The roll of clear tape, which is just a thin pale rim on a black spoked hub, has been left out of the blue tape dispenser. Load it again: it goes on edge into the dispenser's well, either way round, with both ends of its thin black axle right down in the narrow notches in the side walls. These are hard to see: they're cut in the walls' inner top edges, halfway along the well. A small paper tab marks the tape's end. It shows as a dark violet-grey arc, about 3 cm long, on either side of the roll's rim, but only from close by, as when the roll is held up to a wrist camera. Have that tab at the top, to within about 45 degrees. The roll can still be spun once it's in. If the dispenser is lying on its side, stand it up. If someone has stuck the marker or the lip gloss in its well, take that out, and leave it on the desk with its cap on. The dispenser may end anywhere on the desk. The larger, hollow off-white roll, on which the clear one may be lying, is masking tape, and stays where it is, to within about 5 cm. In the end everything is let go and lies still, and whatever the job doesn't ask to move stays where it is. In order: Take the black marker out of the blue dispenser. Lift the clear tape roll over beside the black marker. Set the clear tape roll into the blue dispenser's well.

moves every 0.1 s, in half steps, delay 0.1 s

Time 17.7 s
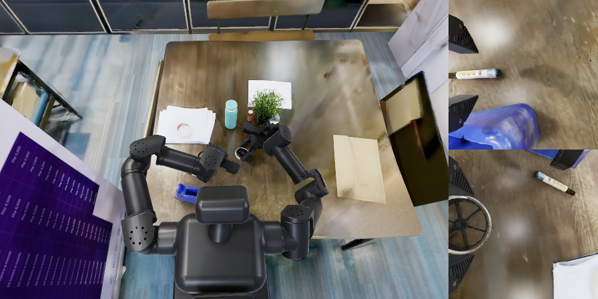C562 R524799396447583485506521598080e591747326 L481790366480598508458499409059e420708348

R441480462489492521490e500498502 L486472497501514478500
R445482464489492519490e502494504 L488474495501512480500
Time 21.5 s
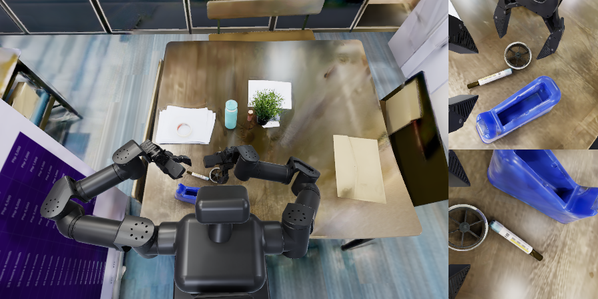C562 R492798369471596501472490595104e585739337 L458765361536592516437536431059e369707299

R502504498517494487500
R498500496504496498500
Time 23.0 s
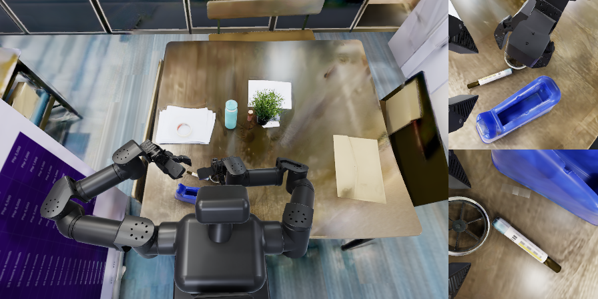C562 R492810371484598513469483594094e578740338 L458765361536592516437536431059e369707299

R500502502500500500473
R500502498498500500487
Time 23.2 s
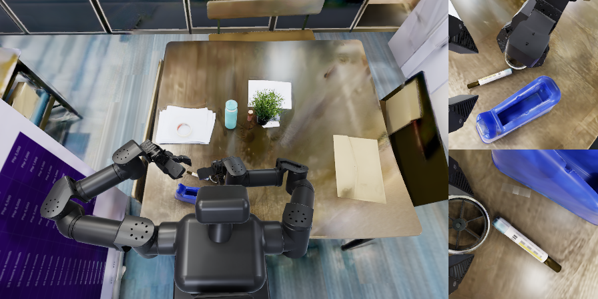C562 R492810371483598513469482593080e578741338 L458765361536592516437536431059e369707299

R500502498498500500487
R500502498500500500487
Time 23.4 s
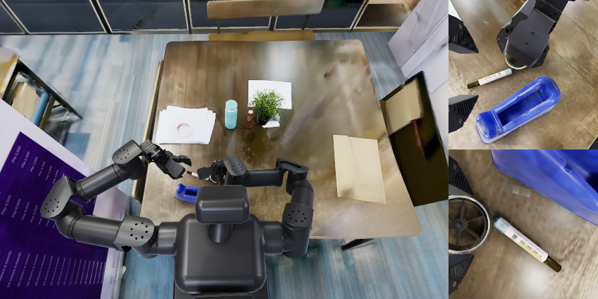C562 R492810371483598513469483594080e578741338 L458765361536592516437536431059e369707299

hold
hold
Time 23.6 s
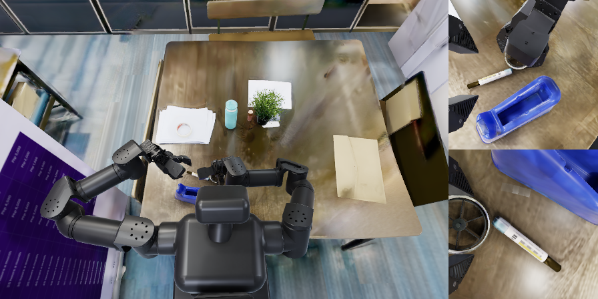C562 R492810371483598513469482593080e578741338 L458765361536592516437536431059e369707299

R502496498
R502490498
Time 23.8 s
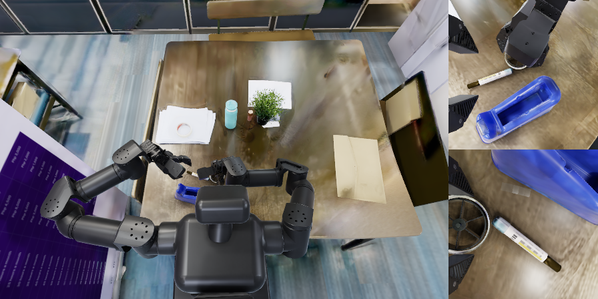C562 R492810371483598513469483593080e578741338 L458765361536592516437536431059e369707299

R500462500
R500434504
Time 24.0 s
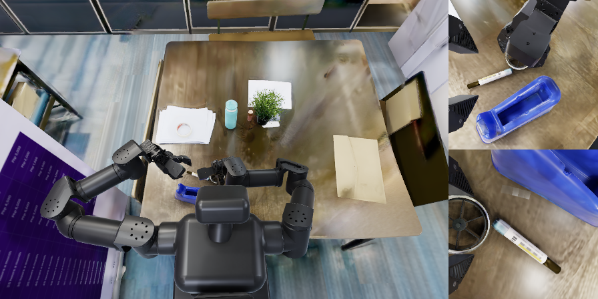C562 R493808370484598511469484594080e578739339 L458765361536592516437536431059e369707299

R497450508
R497480508
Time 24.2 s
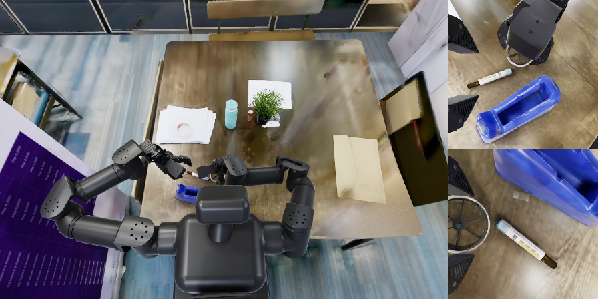C562 R492802371483598512469483593080e578737340 L458765361536592516437536431059e369707299

R500496504
R500496502
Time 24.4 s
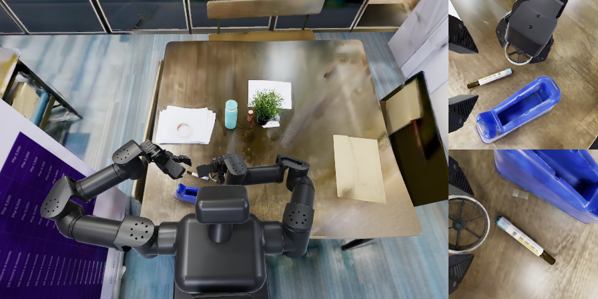C562 R492802371483598513469483593080e578737340 L458765361536592516437536431059e369707299

R500496502
R500496502
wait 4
R487482493489498509490 L499504488507502487500
R475466484477496518490 L500510476514504477500
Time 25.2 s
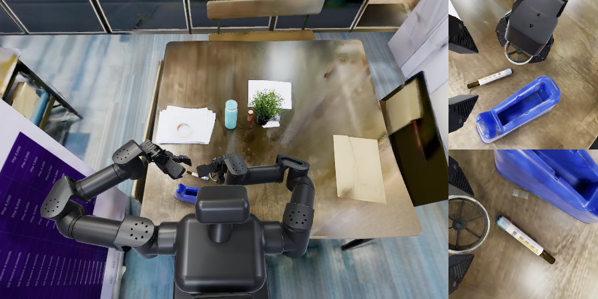C562 R491800369481598509468486594080e579737340 L458765361540590518438541433059e368707295

R473460486475496522490 L496516468516504475500
R473462484474496524490 L500516468516504475500
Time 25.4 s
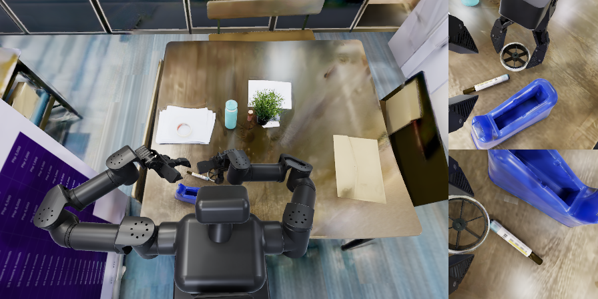C562 R488796367473596499467492594080e580738339 L458766358549584524442552437059e366706287

R471462482474496524490 L498514470514504475500
R471462482473498522490 L500512474514506475500
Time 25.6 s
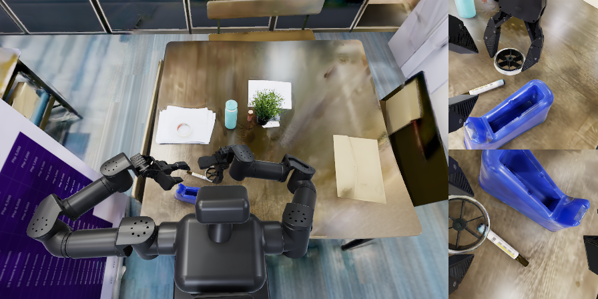C562 R485792365465593489466498594080e581739338 L459767355558577528446562442059e365704279

R467462480473498522490 L499510482514504475500
R462460478475496522490 L499508484514504475500
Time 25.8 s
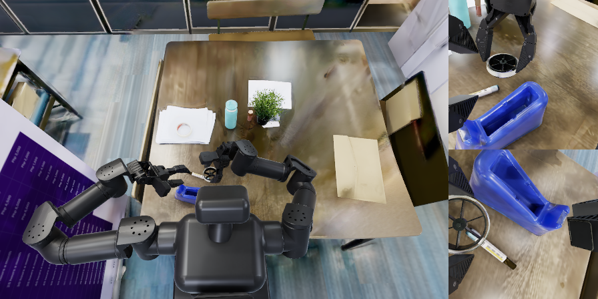C562 R483789363460590482465503594080e581741337 L459767354563571531450568446059e365703275

R462462476475496520490 L497506486512502477500
R467468480479498517490 L497506490511502481500
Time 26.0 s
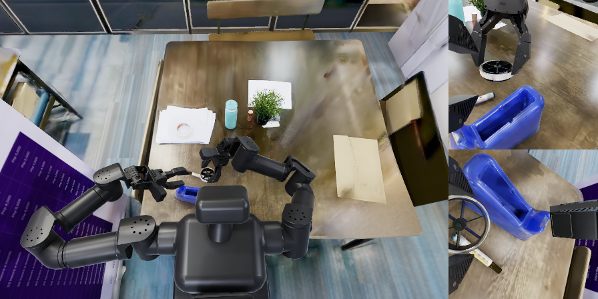C562 R479784361454585473463509592080e580742336 L460767353570562534456576452059e365702271

R473474484483500515490 L497506492509502485500
R485488491491500509490 L498506496503500492500
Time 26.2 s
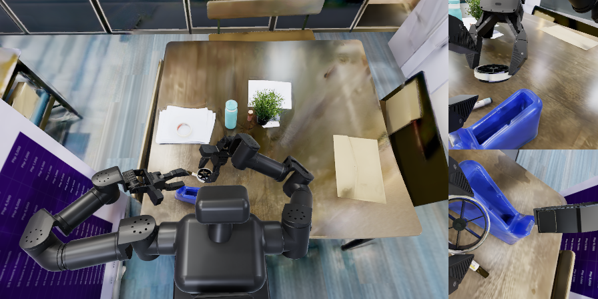C562 R475780359448579466462514591080e578744336 L460767352576555536462582456059e365701270

R487490493492498507490 L498504496504500494500
R485488489490498507490 L500500496505502492500
